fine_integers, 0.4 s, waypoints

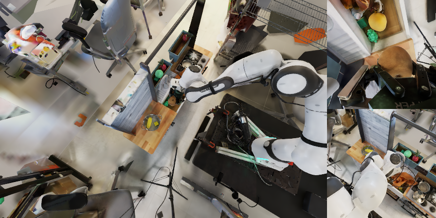R 669 2 217, 12 37 -92, -92 39 3, 63. Camera 558 315 1152, 14 -22 -96, -85 -53 0
66945,162,21673,-15451,23439,3525,6297

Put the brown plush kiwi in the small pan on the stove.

68244,-10766,23379,-9063,26348,2281,2282
